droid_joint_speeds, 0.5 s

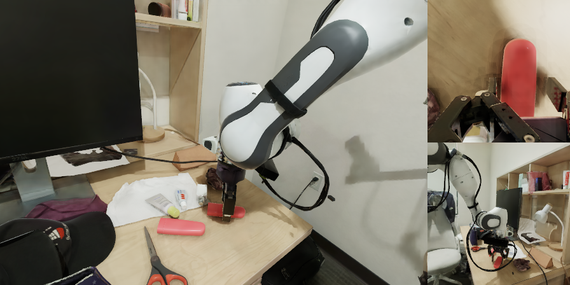R joints 5 29 -3 -120 4 147 -40, 575 19 16, -3 0 -100, -65 76 2, 62. Camera 314 406 440, 59 -68 -43, -73 -68 9

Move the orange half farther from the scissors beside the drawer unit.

[0.00, 0.00, 0.00, 0.00, 0.00, 0.00, 0.00, 0.30]
